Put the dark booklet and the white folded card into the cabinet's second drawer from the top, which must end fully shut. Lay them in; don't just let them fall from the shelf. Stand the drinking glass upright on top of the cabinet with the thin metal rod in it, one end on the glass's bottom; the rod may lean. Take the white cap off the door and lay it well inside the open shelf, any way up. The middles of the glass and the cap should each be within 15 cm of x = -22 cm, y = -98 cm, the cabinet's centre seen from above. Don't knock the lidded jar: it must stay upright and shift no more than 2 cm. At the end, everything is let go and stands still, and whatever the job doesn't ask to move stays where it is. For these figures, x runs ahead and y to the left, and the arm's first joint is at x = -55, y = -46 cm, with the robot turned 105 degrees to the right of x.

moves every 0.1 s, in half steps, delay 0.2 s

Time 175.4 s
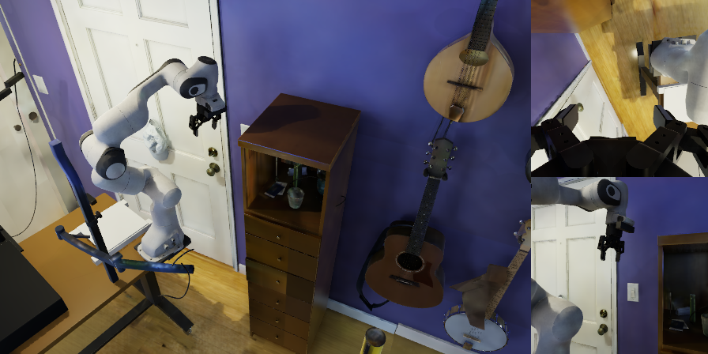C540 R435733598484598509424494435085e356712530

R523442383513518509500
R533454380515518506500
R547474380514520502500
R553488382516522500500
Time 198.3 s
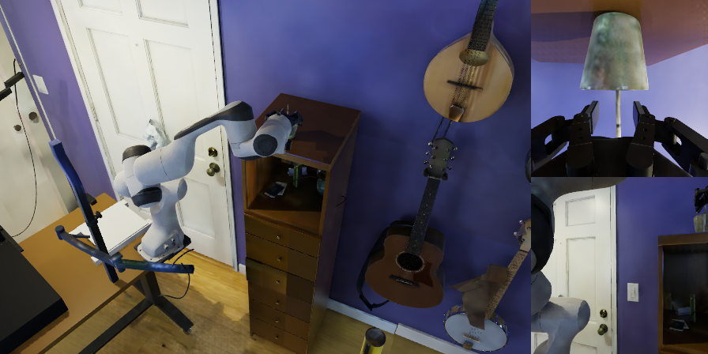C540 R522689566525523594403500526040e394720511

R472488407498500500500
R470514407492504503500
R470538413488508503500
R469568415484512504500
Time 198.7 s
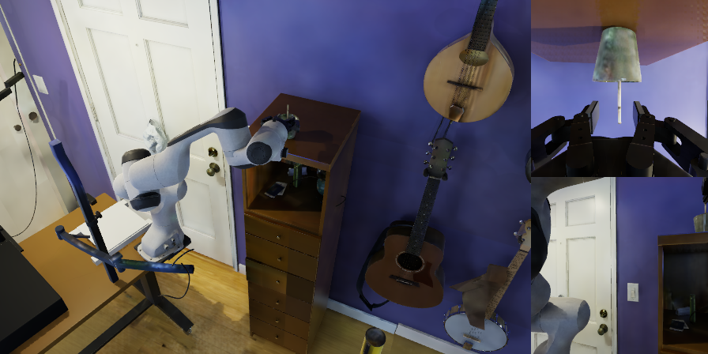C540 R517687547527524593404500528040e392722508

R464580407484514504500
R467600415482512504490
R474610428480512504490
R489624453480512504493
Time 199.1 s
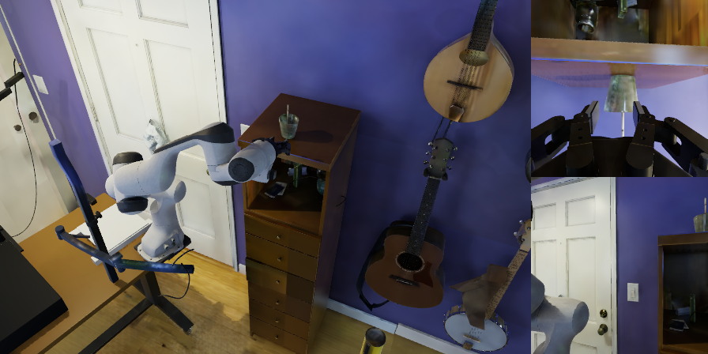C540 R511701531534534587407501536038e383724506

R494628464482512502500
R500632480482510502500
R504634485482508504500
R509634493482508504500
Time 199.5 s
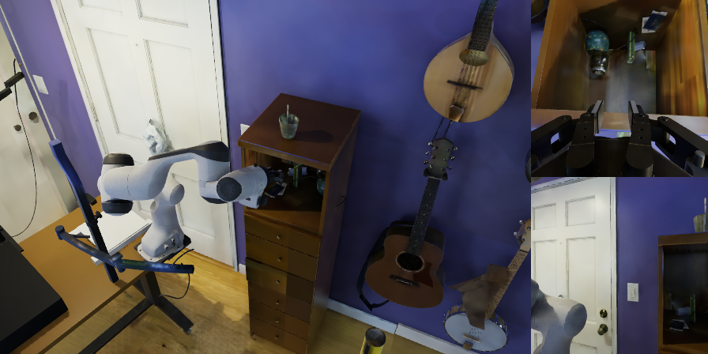C540 R509726520540547579410504543030e373725506

R509636491482508502500
R507638489482510502500
R507636489482510504500
R509636489482510504500
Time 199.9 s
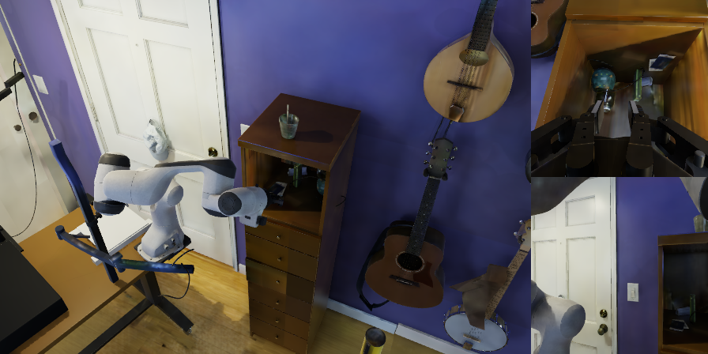C540 R510754519543557570412508547030e368725507

R509636491482508504500
R508636495482506502500
R506636499482506502500
R503636506480506502500
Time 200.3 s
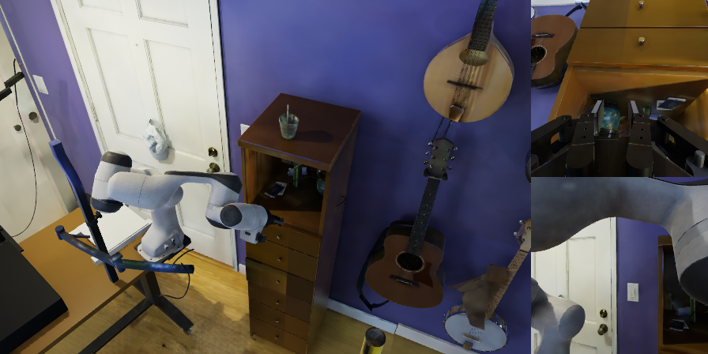C540 R512782517545567560415512551030e368724508

R499638510480502502500
R498636518480500502500
R500634520480500502500
R497628525480498502500
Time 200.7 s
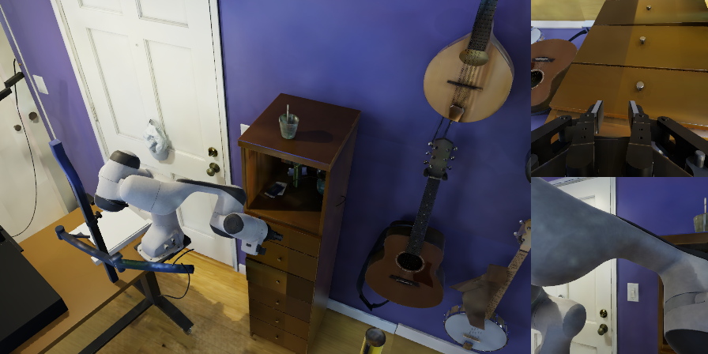C540 R512809520545574549415518550030e375723508

R495620525480498502500
R494612521482498502500
R496606517482498502500
R496590515484498502500
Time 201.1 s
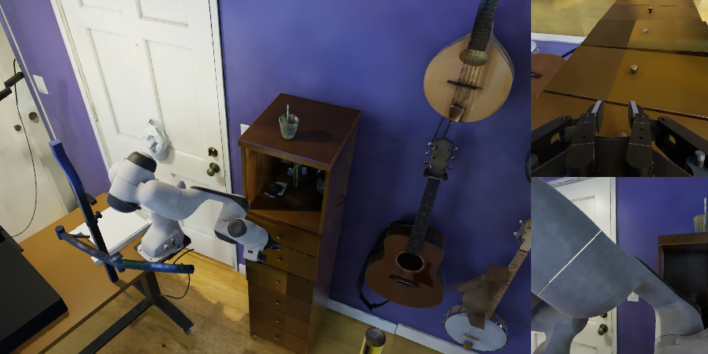C540 R511834527543581540414523545030e388723507

R497576508486500502500
R496552502490500501500
R496540498492500501500
R497518492
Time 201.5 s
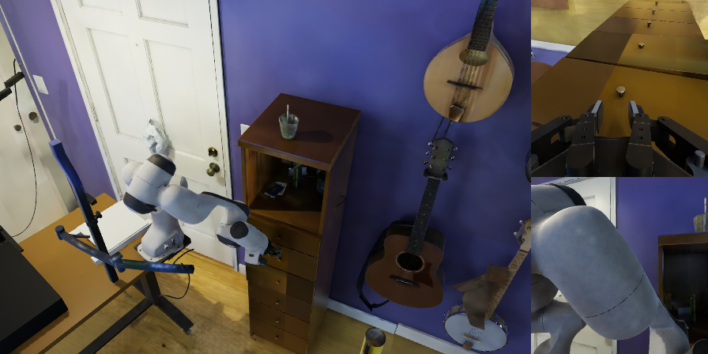C540 R511851532542584534413527541030e402725507

R497508488
R499498488
R499498490
R497500492
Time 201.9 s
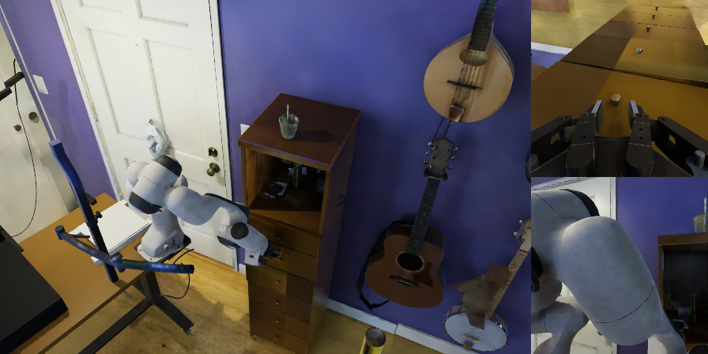C540 R511855532542585532413528540030e406726508

R497500494
R497500494
hold
hold
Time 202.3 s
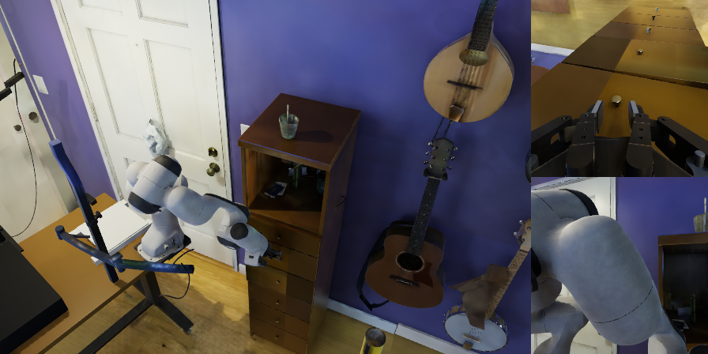C540 R511855531542585532413528540030e405726508

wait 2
R507514505
R515528508
R522534514
R521532512
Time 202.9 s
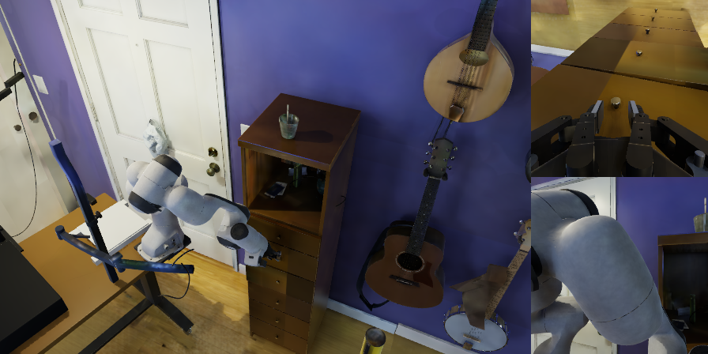C540 R511857532541586531413527540030e407727508

R515526506
R513526507
R515524508
R513522507
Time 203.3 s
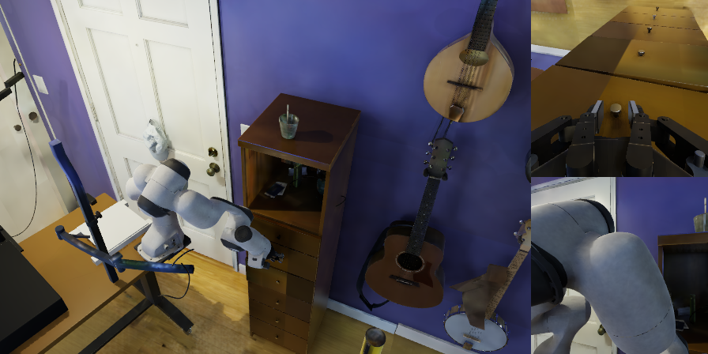C540 R514863534541586532413527540030e414731507

R508512503500502500470
R504506502500502500470
R502500500500500498474
R502500498500500498484
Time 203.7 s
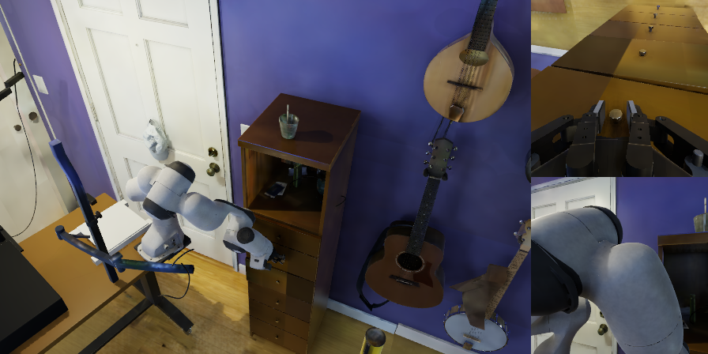C540 R516865535541586531413527541022e417733507

R502502498500500498485
R502502498500500498485
R492502479500500498485
R481502458
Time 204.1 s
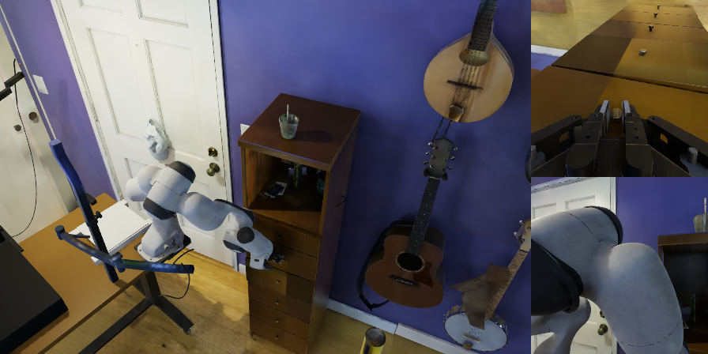C540 R516865535541585531413527541015e416733506

R470500431
R465500419
R465500421
R468500427
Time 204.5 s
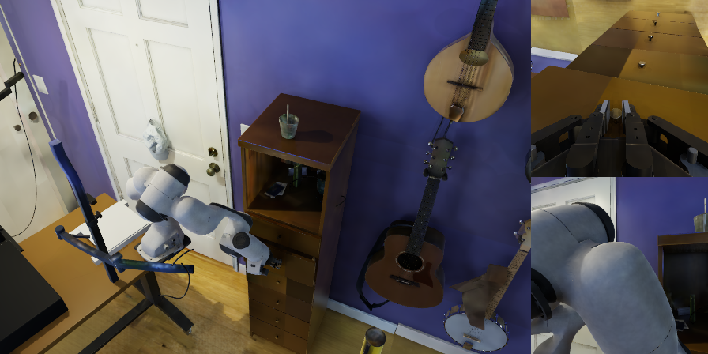C540 R512865526542585531413528541015e410733503

R468500429
R468500427
R466500427
R466500427
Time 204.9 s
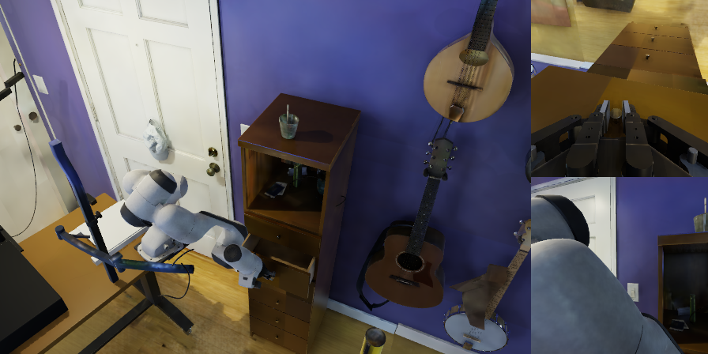C540 R505865511542585531413528541015e399735499

R466500427
R466500427
R468500431
R471500437
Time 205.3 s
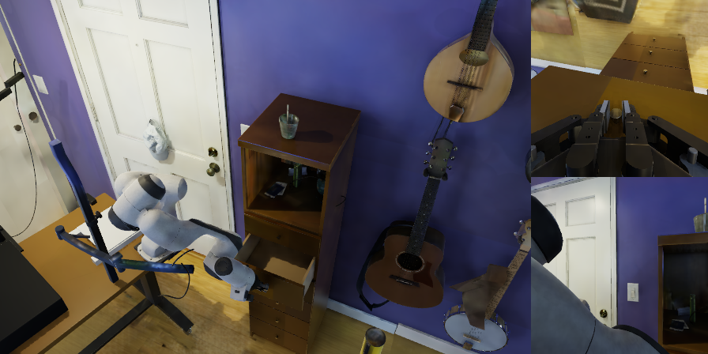C540 R498865496542585531413528541015e389737496

R479500454
R484500466
R492500485
R498500496
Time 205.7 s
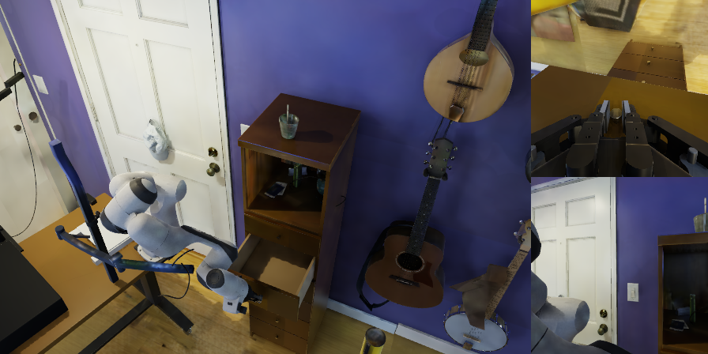C540 R492865484542585531413528541015e383739495

R500500502500500502515
R500500502500500502515
R500500502500500500515
R500500500500500500508
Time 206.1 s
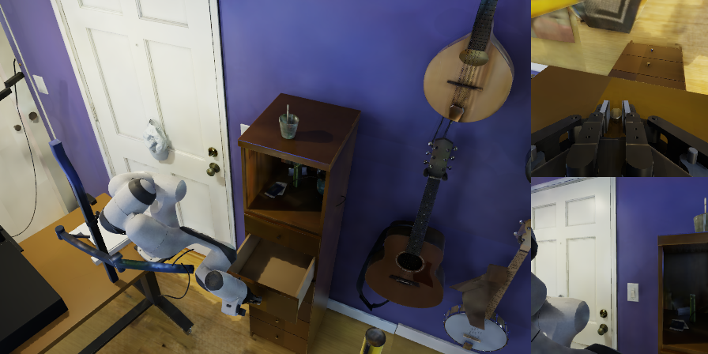C540 R492865483542585531413528541019e382740494

hold
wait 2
R496484498
R490470497
R483454494
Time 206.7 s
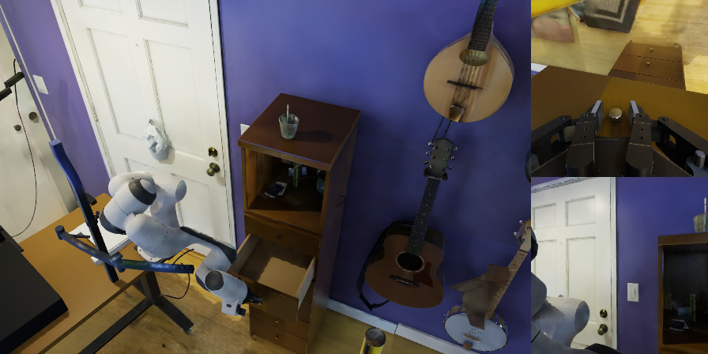C540 R492865483542585531413528541030e382739495

R481448494
R490440497499498506540
R496434498499498510540
R506428499498498514540
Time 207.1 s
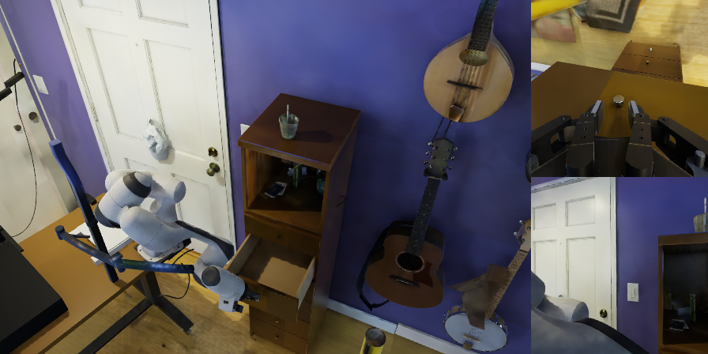C540 R489856481541586531413527541032e378734498

R510426499498498514539
R510418499498498518530
R510408501498498520521
R516390514500496522511
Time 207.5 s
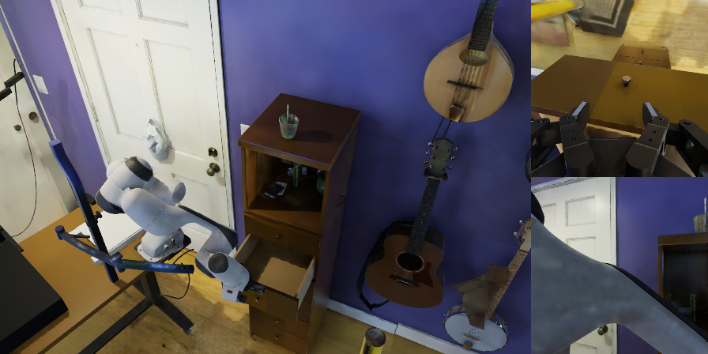C540 R490842481532590530410519539065e380724506

R519380528504496520500
R519388542508494515500
R517404546509494509500
R513432549511496505500
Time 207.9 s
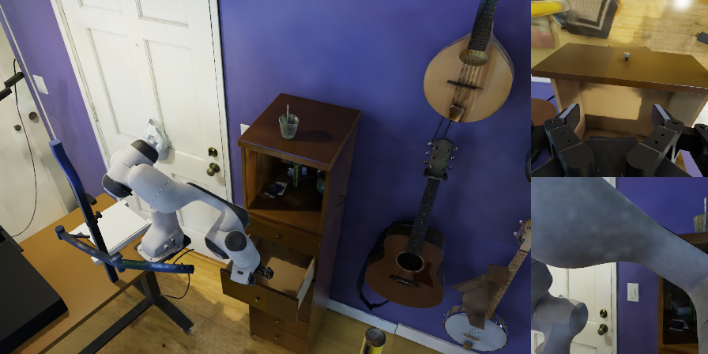C540 R494819485518593531407506536081e384715516

R511446545510496501500
R506464534508496501500
R505474524
R502484516504500500500
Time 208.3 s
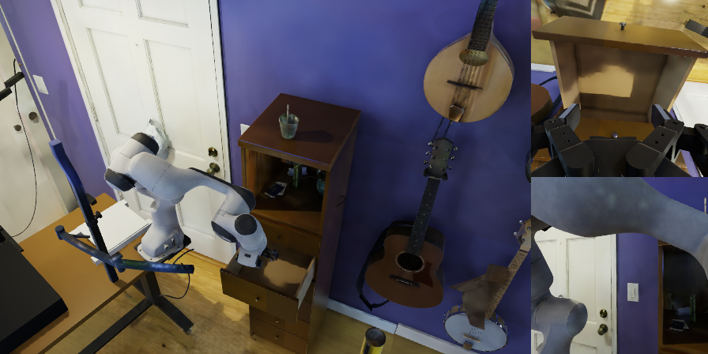C540 R497806495514592538405501532081e385712520

R502486514
R503480528506496499500
R509468545510494499500
R517456579516492498500
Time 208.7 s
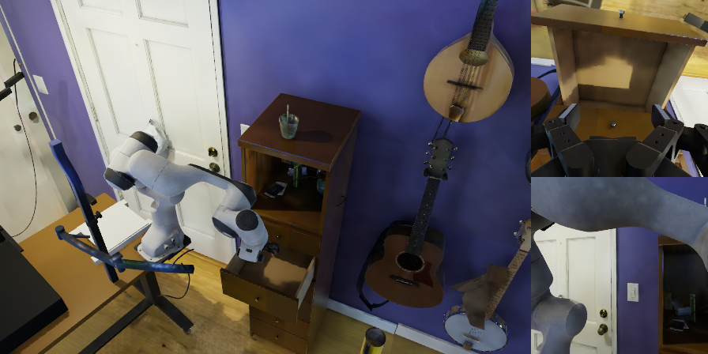C540 R498802498513590540405500531081e384711521

R517454597520492496500
R513468619522490496500
R512484627524490495500
R510506632524490495500
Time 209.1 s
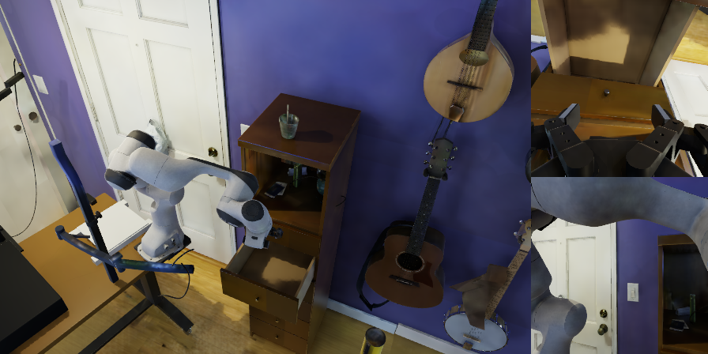C540 R501793519512584553403498524081e383711521

R512516629524492495500
R508526630524492495500
R508526630523490493500
R509526616521492494500
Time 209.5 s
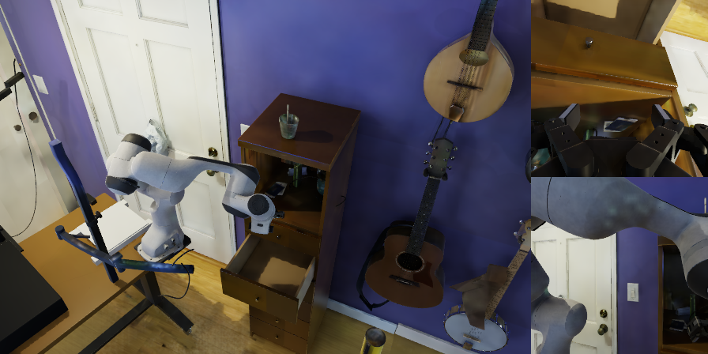C540 R503795546508574567401497516081e383714517

R509524604520492496500
R509520582516494496500
R508514570514496496500
R505510548510498497500
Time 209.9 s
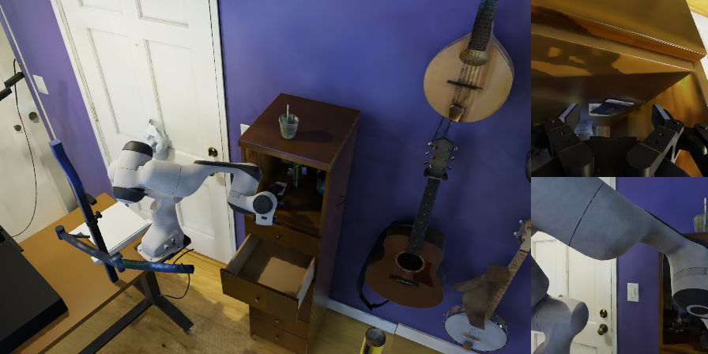C540 R504800569505563577400498509081e387718512

R502508536508498497500
R504504516
R503502506
hold
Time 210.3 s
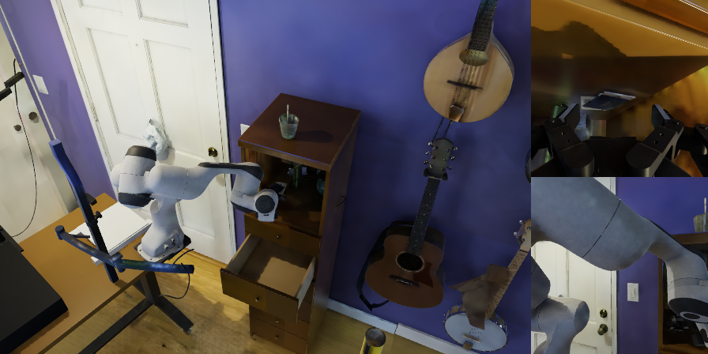C540 R504801576505560580400499507081e391720510

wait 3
R510502521504498500500
R521502542506496499500
R531504563508494499500
R533504565506494499500
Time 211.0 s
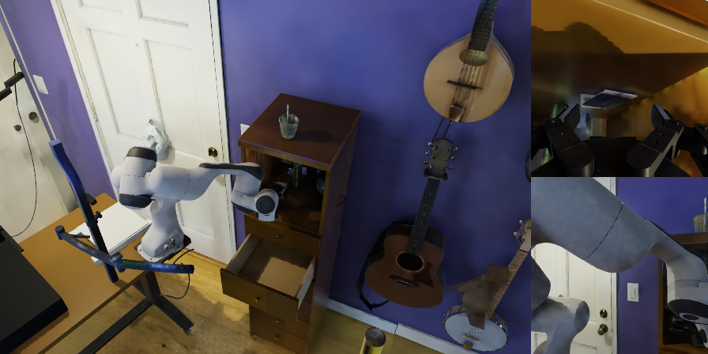C540 R506802580504557582400499506081e394721509

R526508555506494499500
R523512548506496499500
R516514536
R513516531
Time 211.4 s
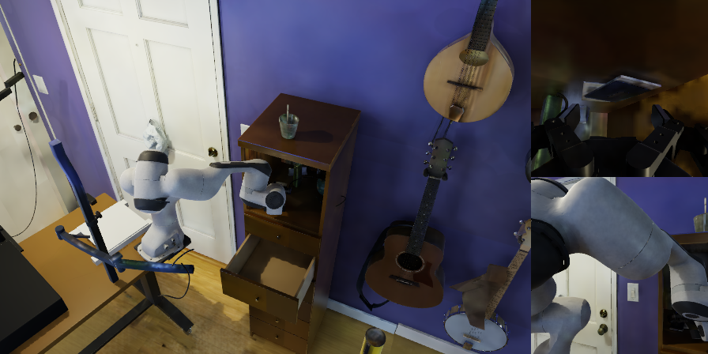C540 R511803591501554584400500502081e403724509

R506508515
R503502506
hold
hold
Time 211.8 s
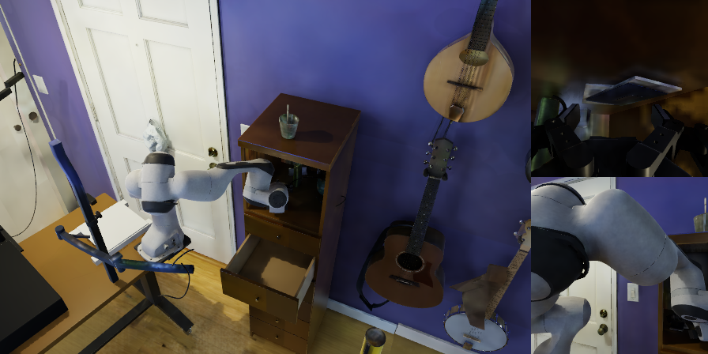C540 R513805597501553585400500501081e408726509

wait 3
R500506500
R500512500
R500514500
R500512502
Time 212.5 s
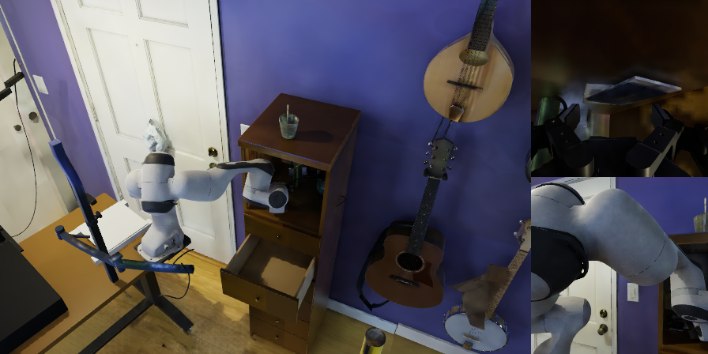C540 R513806596501553585400500501081e408726508

R502508500
R500510500
R502512500
R502512500
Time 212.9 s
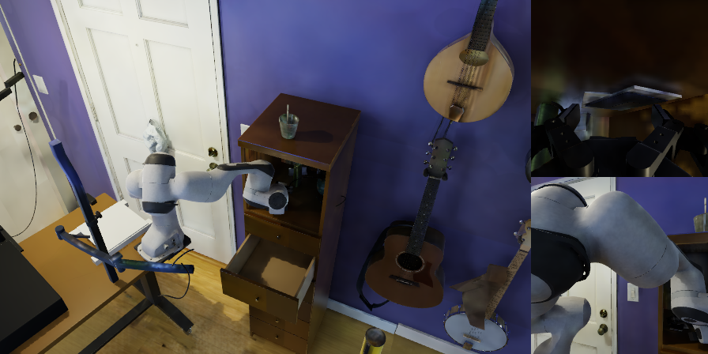C540 R513807596501553585400500501081e409727508

R502506500498500500487
R500500500500500500487
R500500500500500500490
R498502498
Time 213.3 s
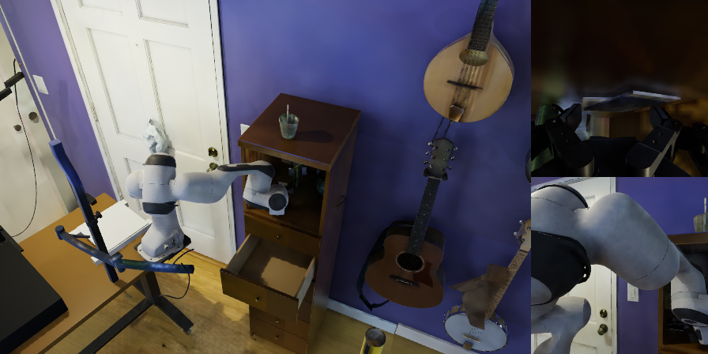C540 R513807596501552585400499502069e409727508

R496504498
R496504498
R493490489500500500460
R490474481498500500460
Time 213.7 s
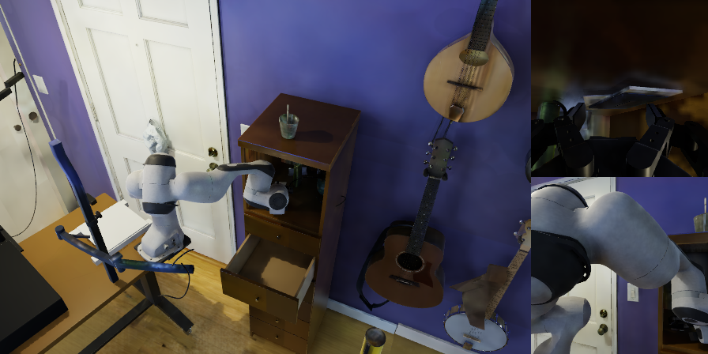C540 R513807597501552585400500502068e408727508

R489470459498498500460
R492474447496498500460
R497484434496496500460
R500500500500500500464
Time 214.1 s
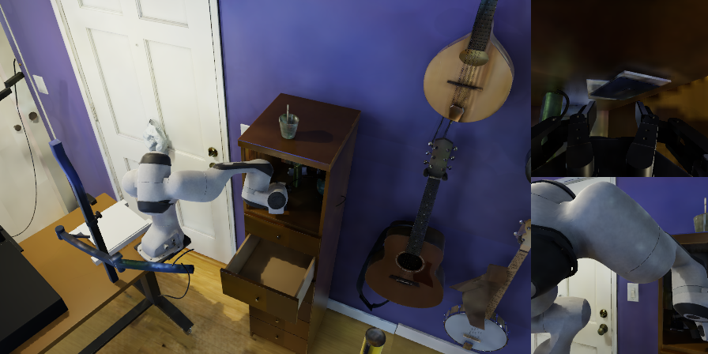C540 R512802591501553585400500501041e404725508

R500500500500500500474
R501506510500500500484
R502496480498500500494
R499498488
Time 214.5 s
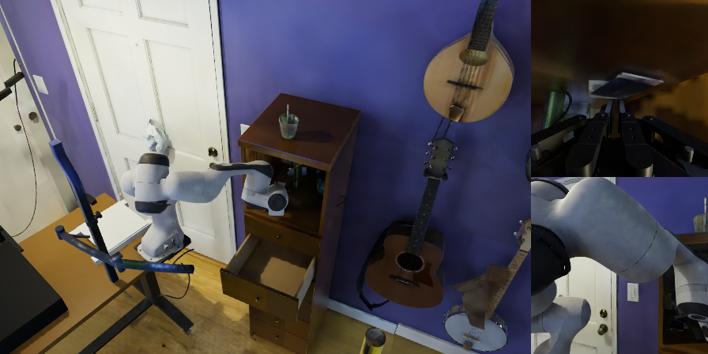C540 R512801588500553585400500500002e403725507

R499504506
R502504504
R500502498
R500502498
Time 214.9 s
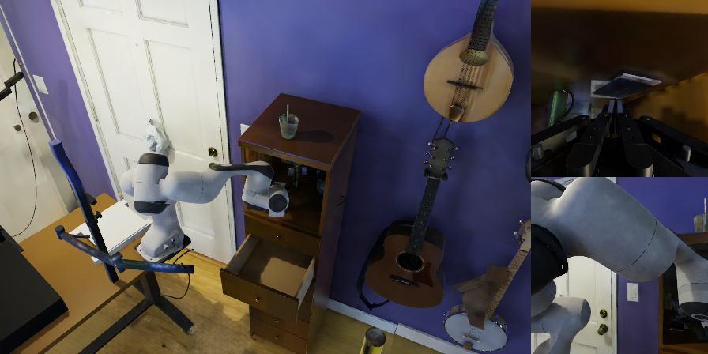C540 R512800586500553585400500500002e402725507

hold
hold
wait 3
R501502506500502500540
R499504510500502500540
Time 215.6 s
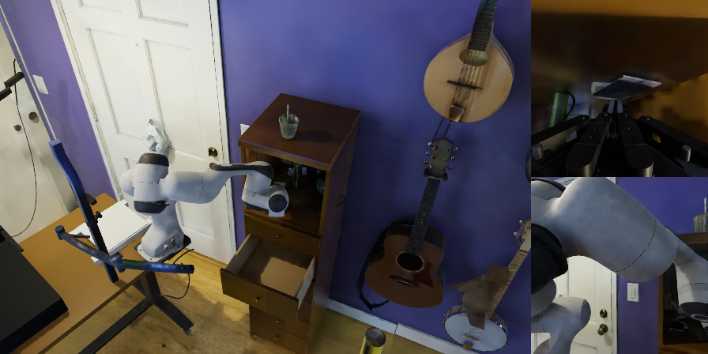C540 R512801586500554584400500500002e402725507

R500504514500502500540
R500504514500502500540
R501504512500502500540
R499504512500500500540
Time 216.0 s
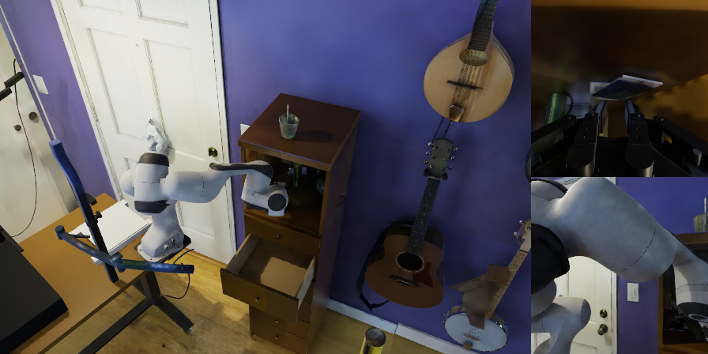C540 R512801588501554584400500501027e403725507

R499504512500502500540
R501506512498502500535
R499506512498502500525
R500506514500500500516
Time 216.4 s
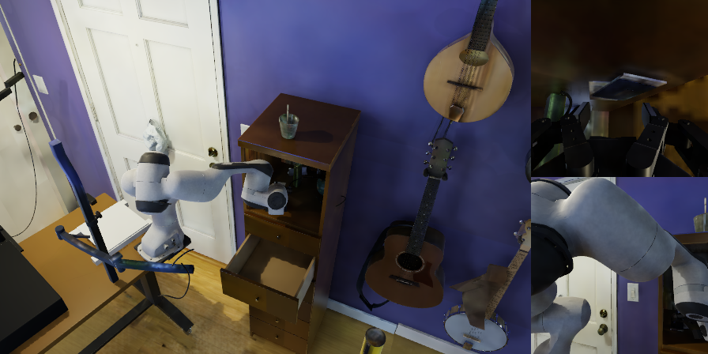C540 R512802590501554584400500502064e404725508

R501504512500502500507
R499506510
R501508510
R501510510
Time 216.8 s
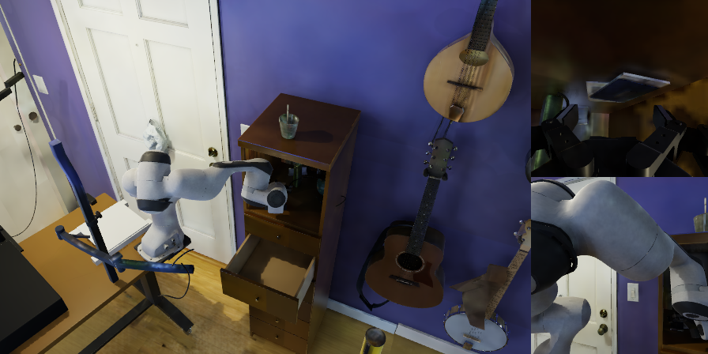C540 R512803593502555584400500502085e404724509

R503510508
R503512506
R503514506
R502510504
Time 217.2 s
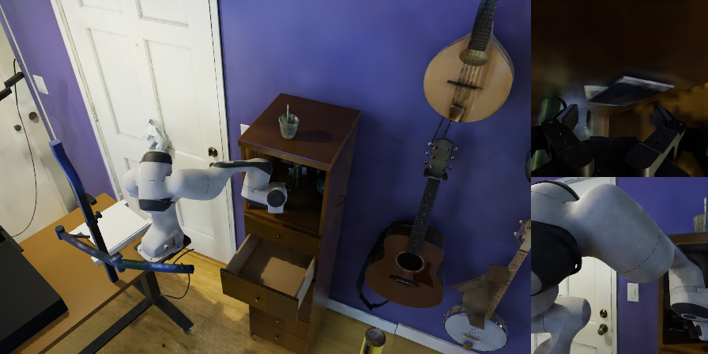C540 R512805594502555583400500503085e406725509

R500506504
R500504500
R500506500
R500508500
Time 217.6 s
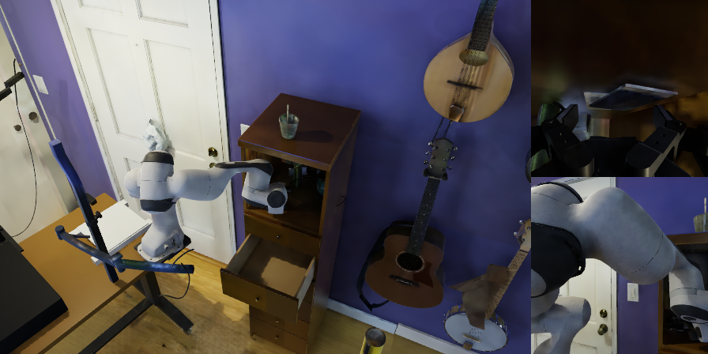C540 R512807595502555583400500503085e407725509

R500508502
R500510502
R500506502
R500500500
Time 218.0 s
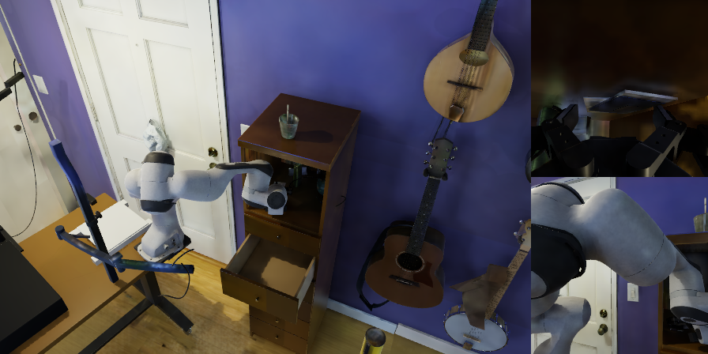C540 R512808595502555583400500503085e407725509

hold
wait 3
R500500500500500500485
R500498500500500500485
R498500500500500500460
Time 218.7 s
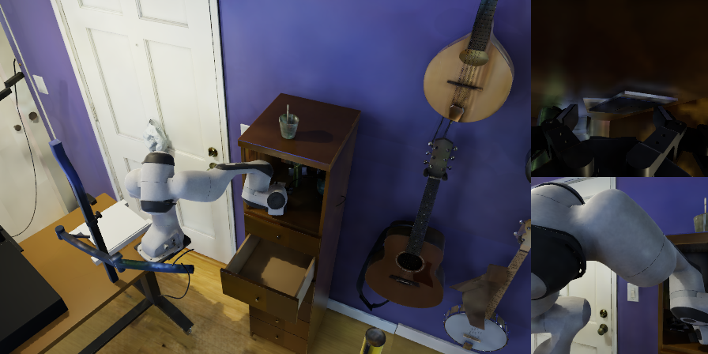C540 R512808595502555583400500503083e407726509

R496502502500500500460
R496504500500500500460
R496506500500500500460
R496506502498498500460
